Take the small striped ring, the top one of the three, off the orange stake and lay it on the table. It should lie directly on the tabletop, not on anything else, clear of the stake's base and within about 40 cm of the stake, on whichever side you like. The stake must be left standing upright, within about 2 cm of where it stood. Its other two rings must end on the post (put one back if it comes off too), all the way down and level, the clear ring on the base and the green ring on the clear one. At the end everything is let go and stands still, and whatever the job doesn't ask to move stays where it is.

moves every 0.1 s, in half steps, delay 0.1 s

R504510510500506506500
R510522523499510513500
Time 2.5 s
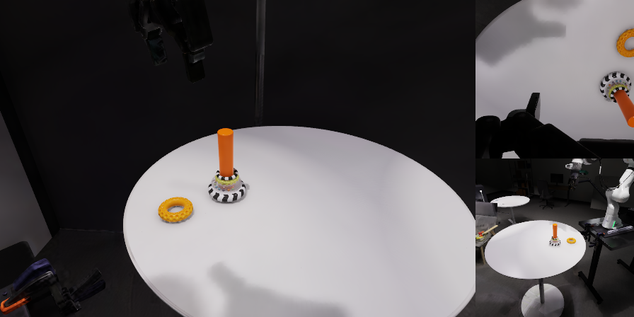C530 R481529357510598516435494576088e368459292

R519540544501520524500
R528550560500528532500
R529540557500524528500
R534544561498526532500
R533544565499528536500
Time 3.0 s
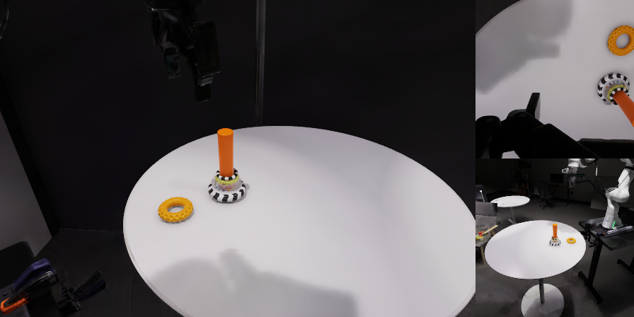C530 R484539364499599516447486583088e378458299

R526530553499524530500
R529536557498526532500
R530540561499528536500
R523530550499524530500
R528536554498524532500
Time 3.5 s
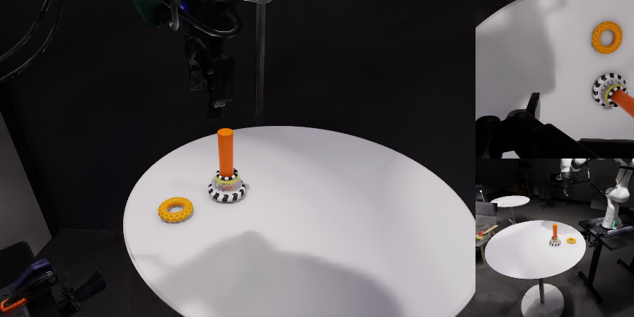C530 R487548374483597518464477590088e392458311

R530542561499528536500
R524530553499524530500
R529538557498526532500
R530544561499528536500
R525532551499522530500
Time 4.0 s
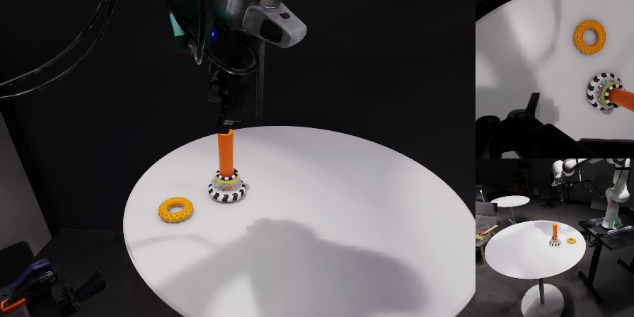C530 R491556383469592523484471594088e405462321

R529540552498524532500
R529546557499528536500
R525534546499524530500
R530542549498524532500
R531546553499528536500
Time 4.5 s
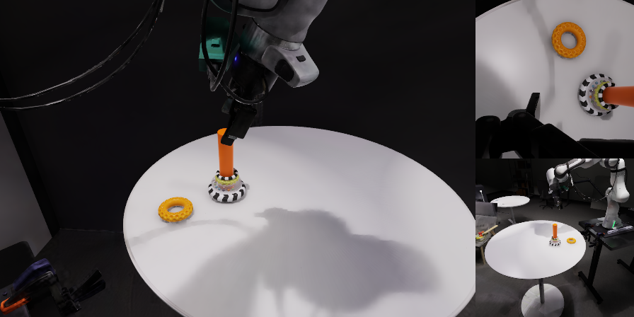C530 R494566392458586528503470595088e417469330

R525534546499524530500
R528542550500524532500
R527548556500526537500
R522534547501522530500
R525544551500524532500
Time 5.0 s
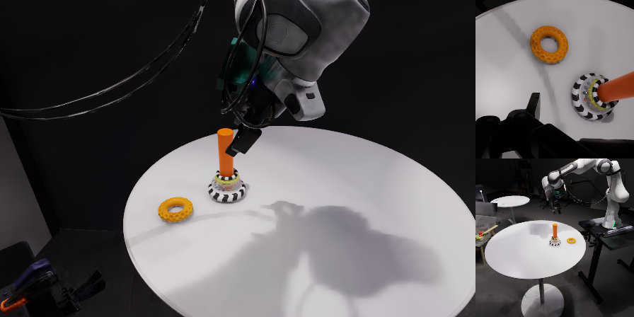C530 R497576401448577536523472593088e428479336

R524548555500528537500
R520536547501522530500
R520544547502524533500
R521550551500526537500
R517536543500522532500
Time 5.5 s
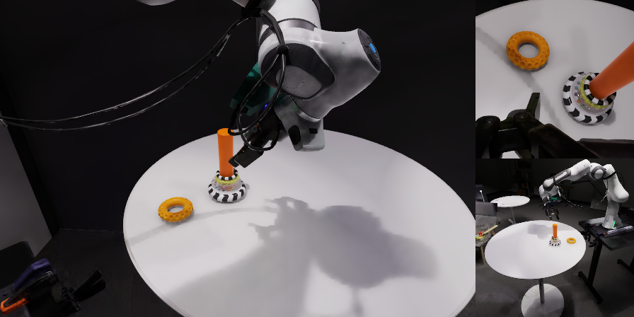C530 R500587409442568545542477588088e437490340

R518546546501524535500
R518552548502528538500
R516538541503522531500
R513544537503522531500
R510540534503522531500
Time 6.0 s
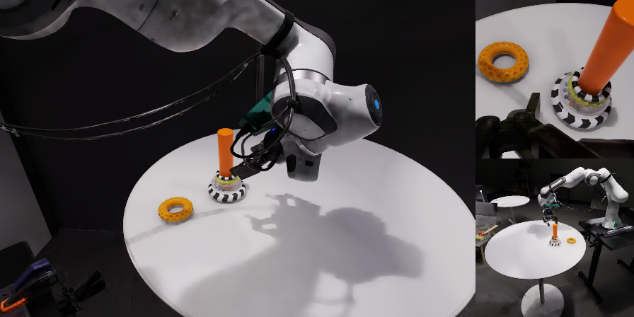C530 R501598415439557554558486580088e444501342

R508536533503522531500
R509524525503516525500
R509520521503514520500
R508514518502512518500
R508510518502512518500
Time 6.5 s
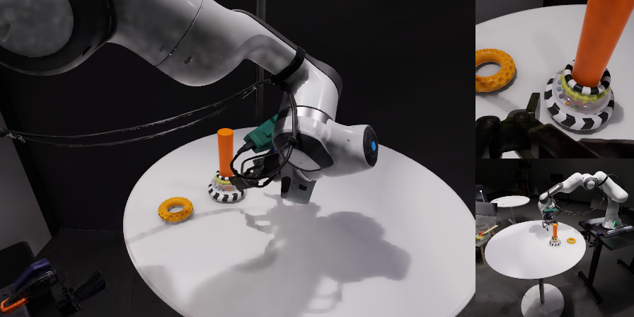C530 R501607419438550561567493574088e448509342

R506508517502510516500
R507506516502510516500
R507504514503508514500
R508504512503508514500
R508504512501510513500
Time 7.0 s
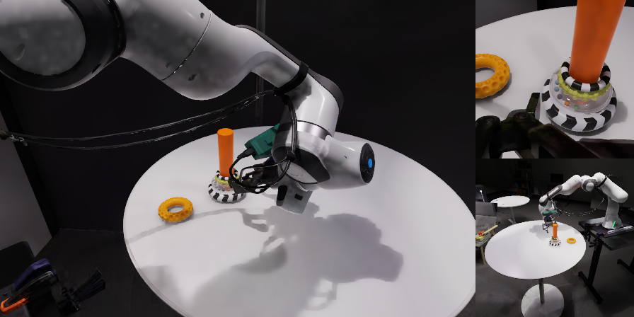C530 R501610421438546564570497571088e449512342

R506502511502508512500
R507498509503506510500
R509494510502504507500
R510490508502504507500
R510488508502504505500
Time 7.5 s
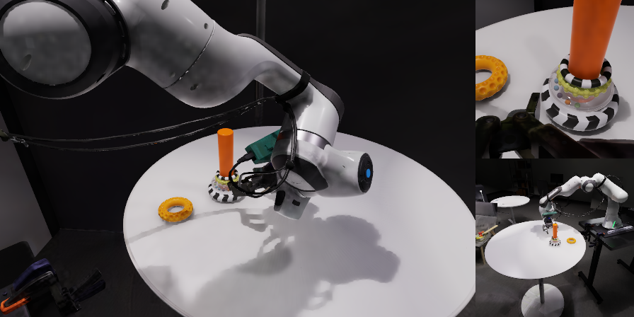C530 R500612421438544565572499569088e450514342

R510488508502504505500
R510488508502504505500
R509492506502502505500
R506494502
hold
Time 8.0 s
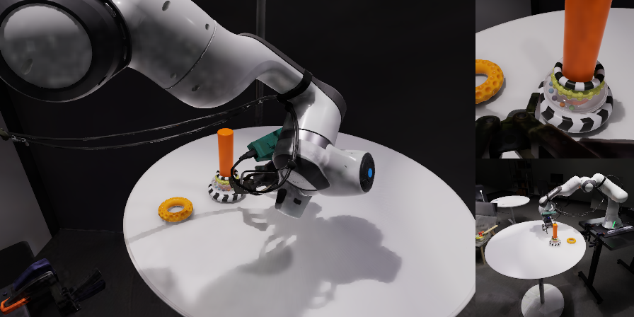C530 R502611422439543566573500568088e451514341

hold
hold
hold
hold
hold
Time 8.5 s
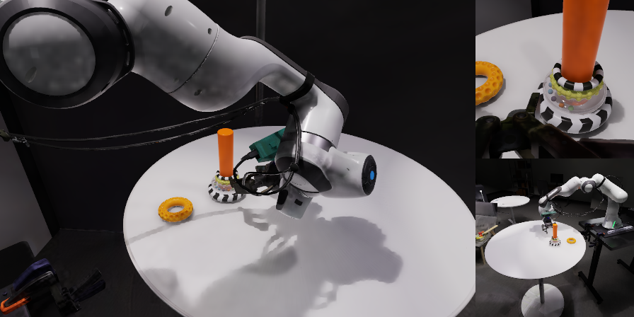C530 R502610422438542566573500568088e451515341

R491502507
R483504515
R467508530
R457512539
R458516535
R461518534495504496500
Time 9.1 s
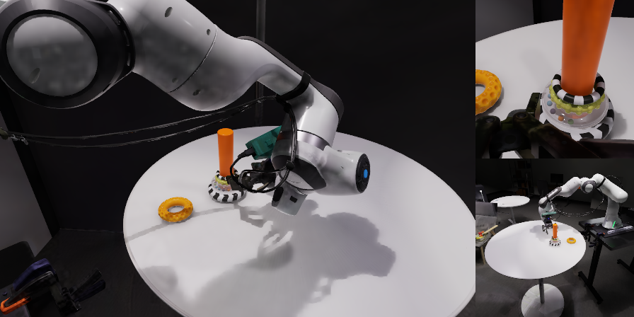C530 R497610427436539566572500570088e451515342

R467518528495504496500
R470516522496506494500
R476512516496504494500
R478510511496504494500
R479506509496504494500
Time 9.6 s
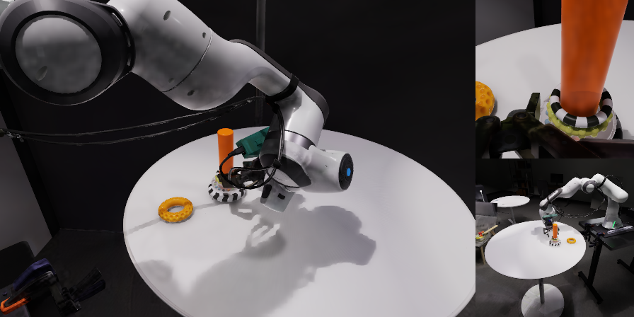C530 R493612432435539566572501570088e449515345

R481506510496504494500
R481506510495504491500
R481506510495504491500
R480504507495504491500
R483502504497504492500
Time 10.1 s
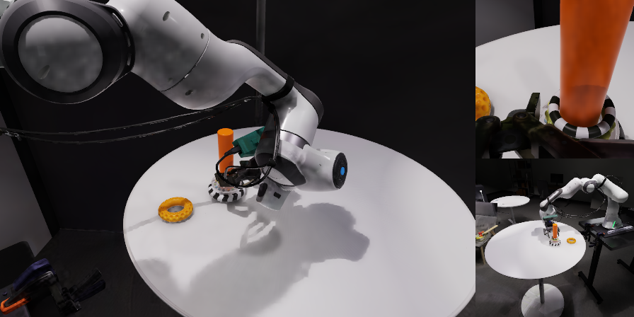C530 R491613434435539566572501570088e449515346

R487502499496504494500
R491502496497504492500
R491502494497504492500
R491502494497504492500
R491502494497504492500
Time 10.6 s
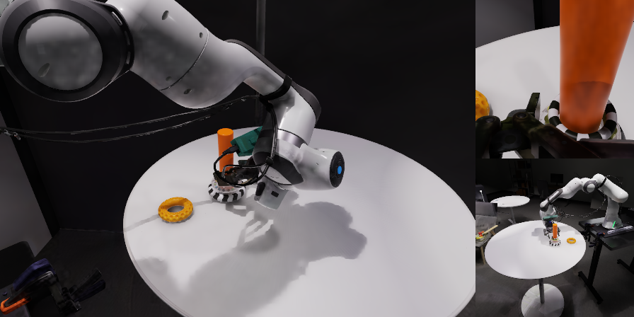C530 R491613435436539566572501569088e448514346

R490502494496504494500
R484506492
R482510491
R487514490
R493514491
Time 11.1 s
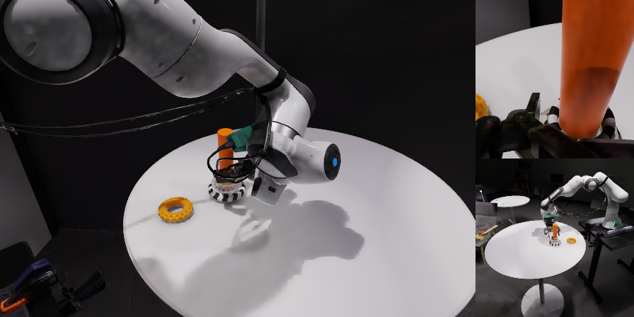C530 R489612435438542566573500568088e446510347

R500510494
R505504498
R506500502
R505500504
R505500504
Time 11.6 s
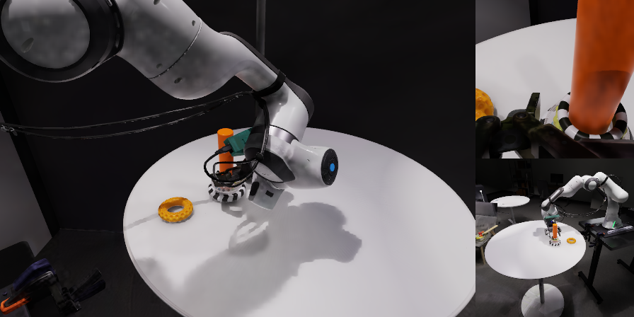C530 R489613433439542567574500568088e446510347

R505500504
R505500504
R503500503
hold
hold
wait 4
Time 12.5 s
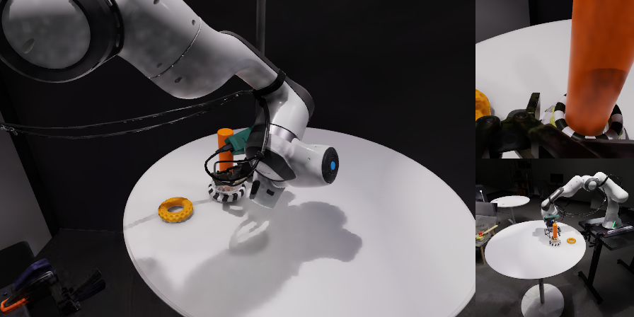C530 R489613434439542567574500568088e446510347

hold
hold
hold
R498496499
R498496499
hold
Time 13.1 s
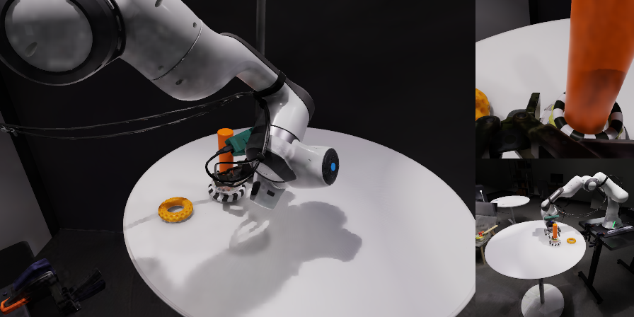C530 R489614434438542567573500568088e446511347

hold
hold
hold
R500500500500500500460
R500500500500500500460
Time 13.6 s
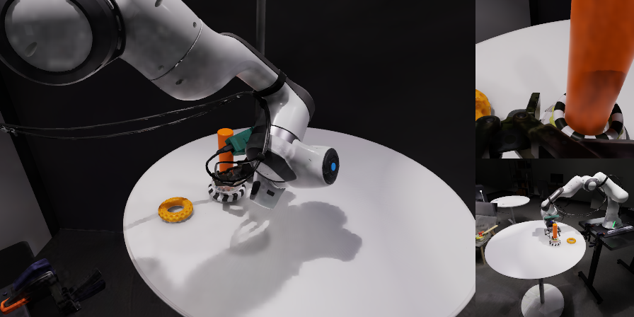C530 R489613434438542567573500568085e447511347

R500500500500498500463
R500500500500498500473
R501500498500500500482
R501502498500500500489
R499502497500500500489
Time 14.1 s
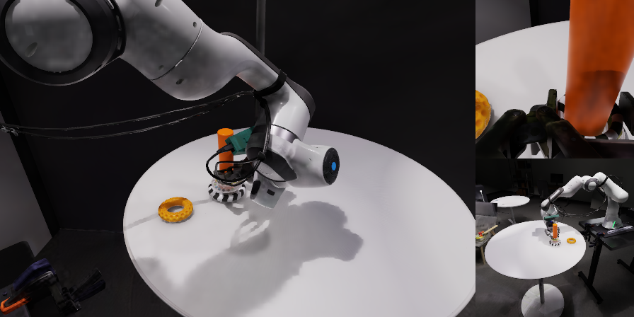C530 R489613434438542567573500568059e446510347

R499502497500500500489
R499492497
R499484497
R499460497
R497436497
R497408497
R496388494
R493380491
R488378487
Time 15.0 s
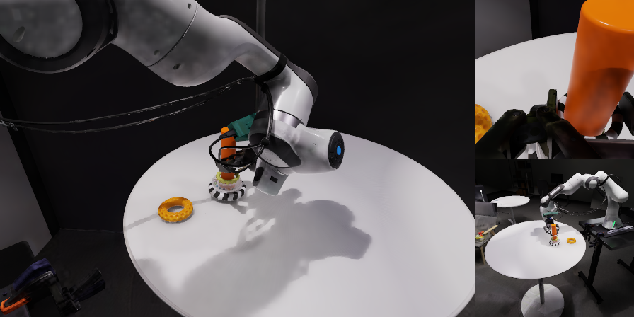C530 R491601436438541566573500569059e445505345

R483382483
R480386481
R480388481
R480388481
R487404456
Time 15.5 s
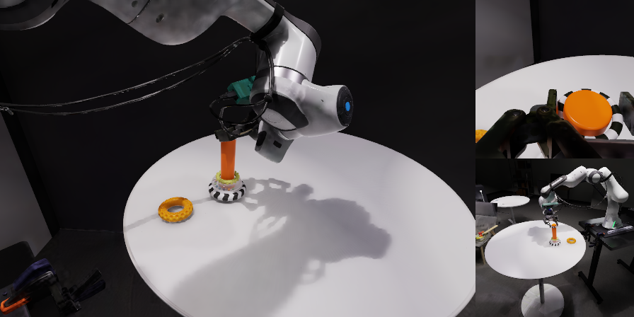C530 R491580435437542566573500569059e440495342

R493422431
R495444427
R500470414
R502488408
R502500402
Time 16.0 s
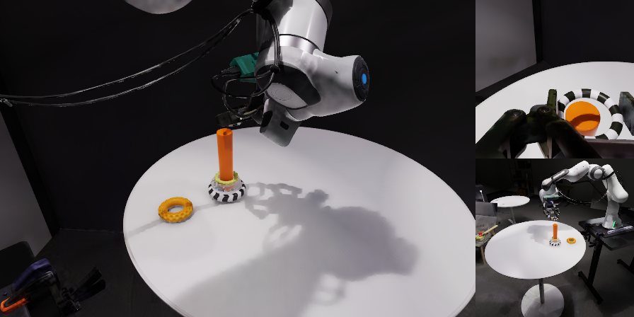C530 R494571424438543566573502568059e438489337

R498500424
R496516429
R496530434506498496490
R496546429504498495490
R495538447506498496490
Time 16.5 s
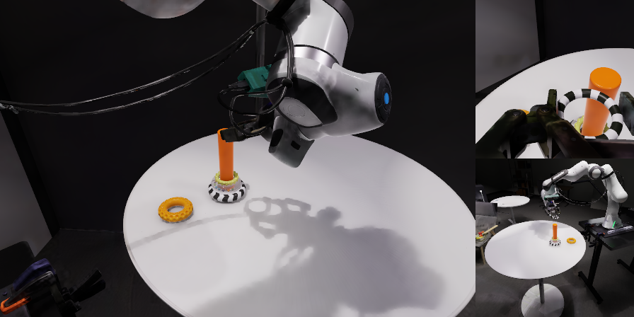C530 R497576410438543566574503568059e440489334

R495552457506498496490
R495566468508498497490
R495582470506498496490
R495568479506498496490
R498576484506498496490
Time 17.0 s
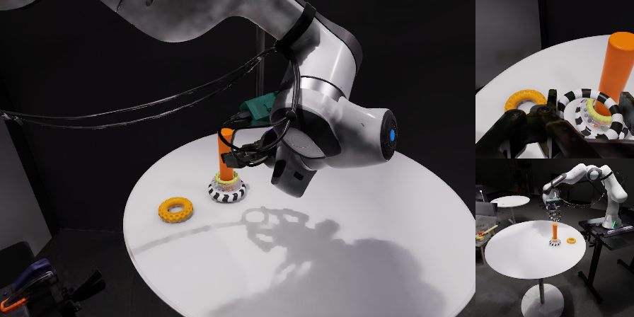C530 R497587403437542566573504568059e443493333

R502582490505500493490
R507592494505500493490
R510574497503500493490
R513578499505500493490
R515582500506502491490
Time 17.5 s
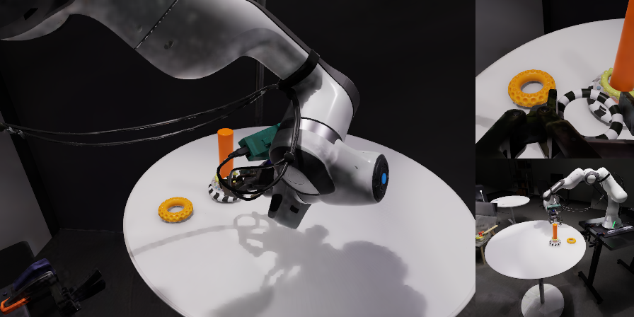C530 R495602401436541565572505569059e447500334

R517592500506502491490
R514594501506502491490
R516586504507502492490
R517572507507502492490
R518552509507502492490
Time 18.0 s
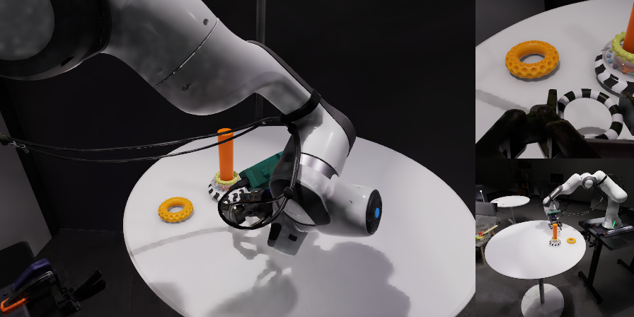C530 R495617399435542564572505569059e451508335

R519540512507504492490
R519532512507504492490
R517528511507504492490
R517524511507504492490
R515524510507504492490
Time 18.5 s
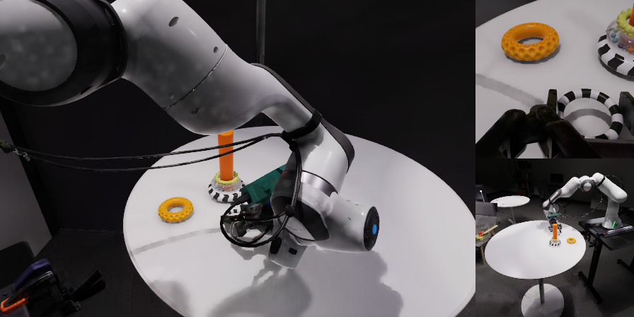C530 R495624399435542563572505570059e453514336

R515518510507504492490
R515518510509504493490
R515520510509504493490
R515518510507504492490
R513512510507504492490
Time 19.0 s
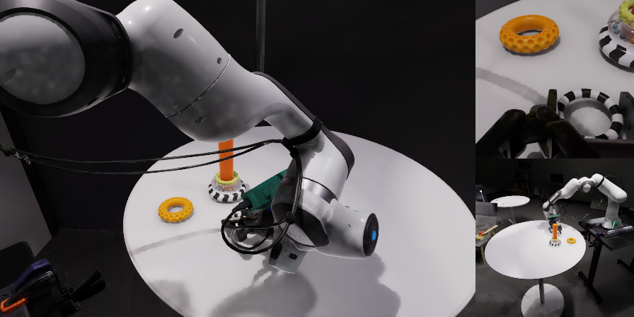C530 R495627399435542563572505570059e454516336

R513508511507504492490
R513504511507506492490
R515502512507506492490
R513502511507506492490
R509500510507504494490
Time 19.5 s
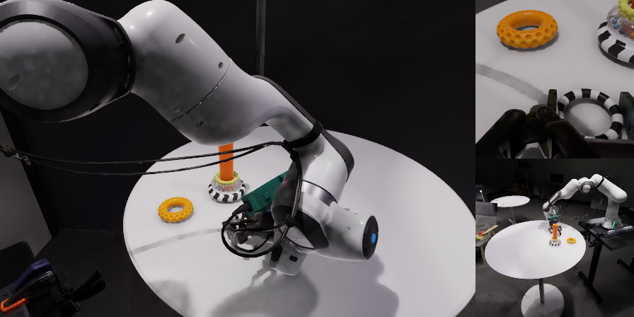C530 R497628399436543564572503569059e454517335

R504500506505504498490
hold
hold
R496502499
R496500499
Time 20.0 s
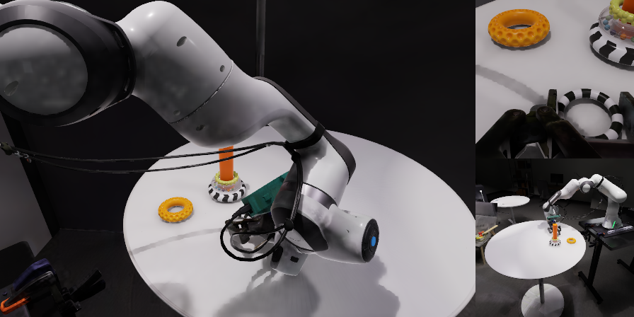C530 R498628400438542567573500568059e455517334

R496500499
hold
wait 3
R500498500500500500529
R500498500500500500529
R500498500500500500528
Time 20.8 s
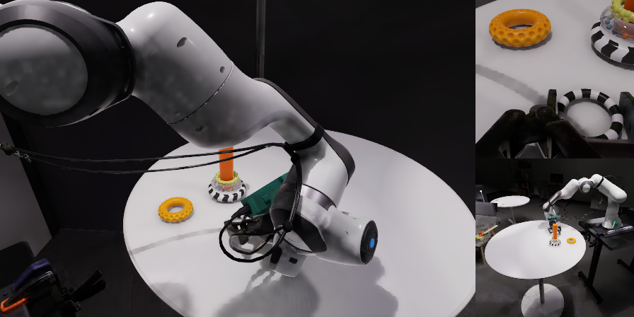C530 R497628400438541567573500568069e455517334

R500498500500498500519
R500492500500498500510
R501486498
R501468496
R504450495
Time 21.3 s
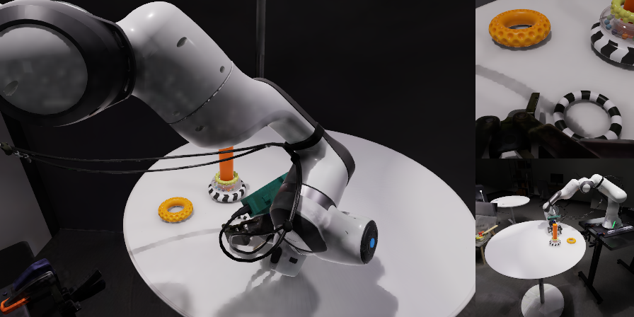C530 R498627400438542567573500568088e454516334

R510424487
R512404475
R518392460
R523390447496498505500
R517410446493498506500
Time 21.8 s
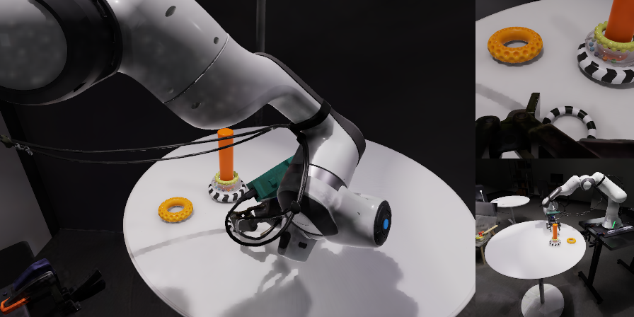C530 R503614399440542568574496567088e453510332

R508432454493498506500
R495460468494496509500
R487480480494496509500
R482492486494494509500
R482496486493494508500
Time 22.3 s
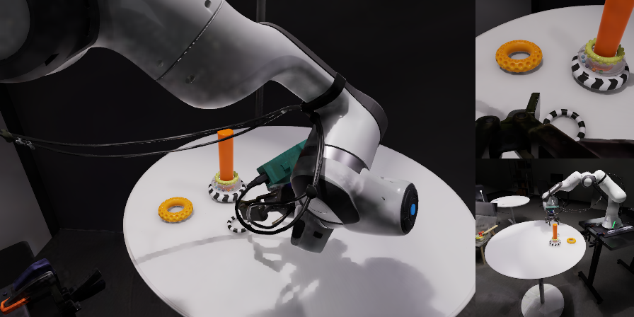C530 R506606394441542569575496567088e452506329

R484494487493494508500
R485494488493496508500
R490492492495496507500
R494494493
R500494496
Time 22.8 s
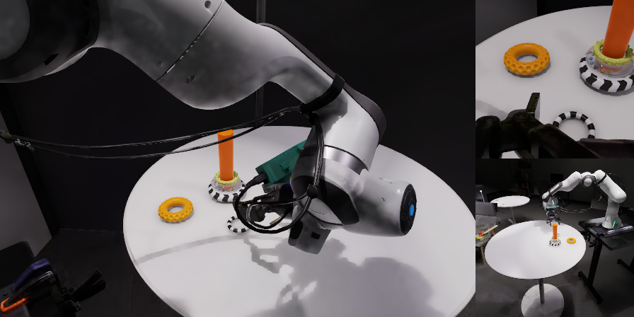C530 R504606393438541567573500568088e452505329

R503496497
R504498500
R504500501
R503502503
R501504503
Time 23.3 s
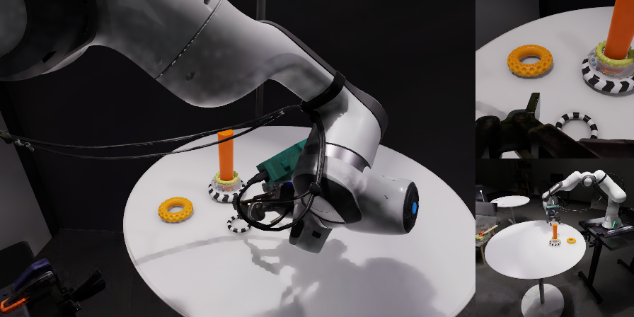C530 R504605393438542566573500568088e452505329

R501504503
R501504503
R502504501
R502504501
R502504501
R500504500
R500504500
R500504500
R502504501
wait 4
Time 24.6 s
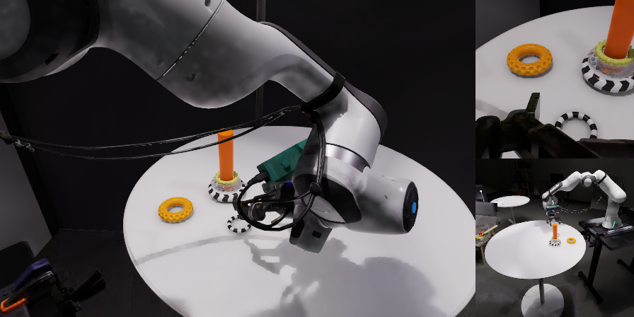C530 R504605393438542566573500568088e452506329

hold
hold
hold
hold
hold
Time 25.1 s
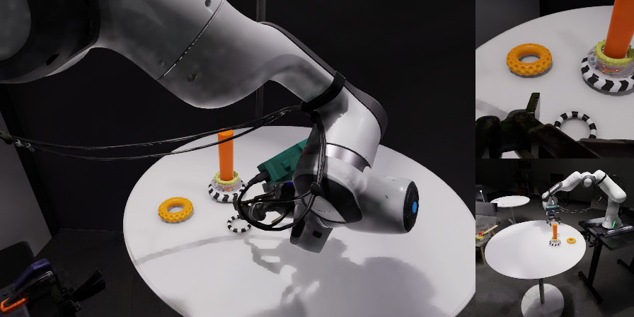C530 R504605393438542566573500568088e452506329

hold
hold
hold
hold
hold
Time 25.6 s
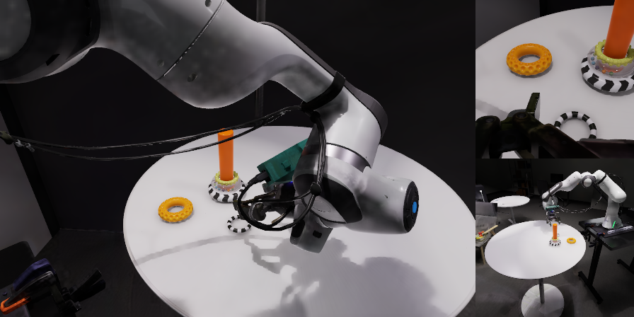C530 R504605393438542566573500568088e452506329

hold
hold
hold
hold
hold
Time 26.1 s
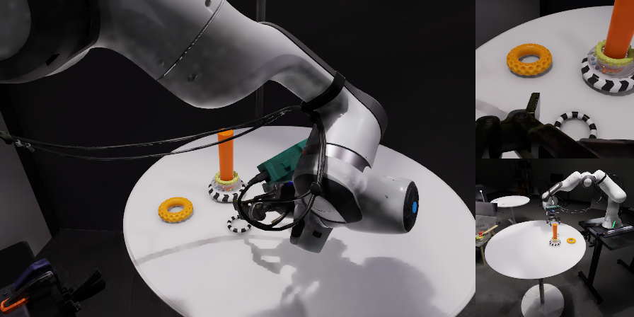C530 R504605393438542566573500568088e452506329

done
